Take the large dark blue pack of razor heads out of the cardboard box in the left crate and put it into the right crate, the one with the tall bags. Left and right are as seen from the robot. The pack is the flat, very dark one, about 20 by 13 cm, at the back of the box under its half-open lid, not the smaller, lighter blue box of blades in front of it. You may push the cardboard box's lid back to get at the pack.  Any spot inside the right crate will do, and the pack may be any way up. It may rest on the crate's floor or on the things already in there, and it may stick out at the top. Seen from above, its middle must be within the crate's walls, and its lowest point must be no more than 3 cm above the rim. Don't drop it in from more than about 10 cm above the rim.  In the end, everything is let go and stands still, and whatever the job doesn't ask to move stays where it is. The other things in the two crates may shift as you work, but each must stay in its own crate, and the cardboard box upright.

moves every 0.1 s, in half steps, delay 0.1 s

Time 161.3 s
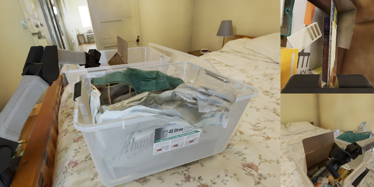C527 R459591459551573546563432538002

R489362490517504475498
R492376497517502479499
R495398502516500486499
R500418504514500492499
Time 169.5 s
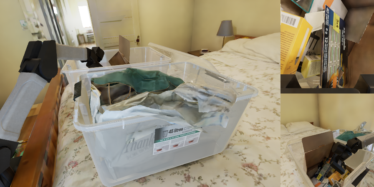C527 R462589453542581541554441560036

R495498494
R497498493
R495498494
R495498494
R497498493
R497498493
R497498493
R498498495
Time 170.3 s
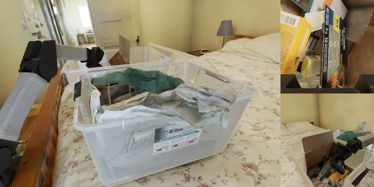C527 R462589452542581541554441560036

R494498492498500501464
R491498489498500501464
R493494494503500501477
R490496493502500504488
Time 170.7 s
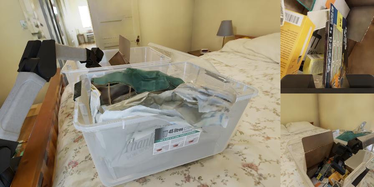C527 R462588451543580541553440560011

R490498498500500504490
R491496500500500504490
R493488503499498503490
R494480505500498500490
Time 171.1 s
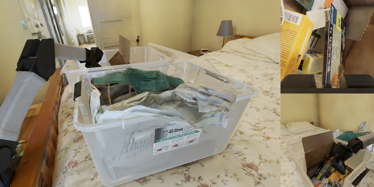C527 R462588451544580541553440560010

R494470511503496497490
R495462518507494490490
R497450523511492484491
R501438528513490481491
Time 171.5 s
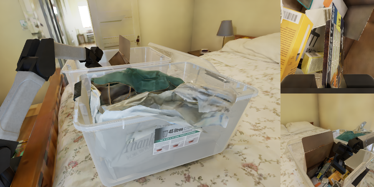C527 R463587451546579541552439560008

R496432530519498485492
R489428534526504490494
R484422538532510492494
R483412540537514495495
